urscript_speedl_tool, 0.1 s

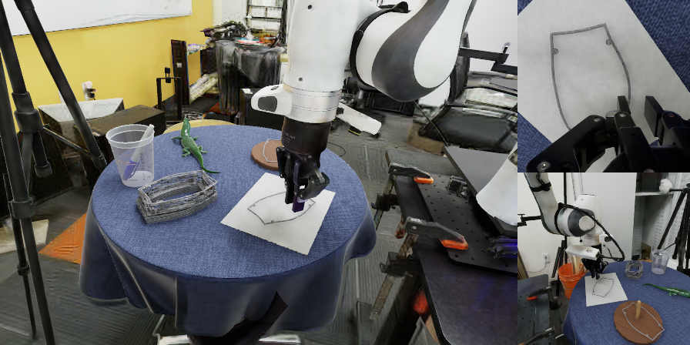R 86 332 454, 0 100 0, 42 0 -91, 23. Camera 378, 3 52 86, 100 -6 0

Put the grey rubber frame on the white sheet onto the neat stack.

speedl(in_tool([-0.001, 0.001, 0.058, -0.01, -0.02, 0.06]), a=5)
rq_move(189)
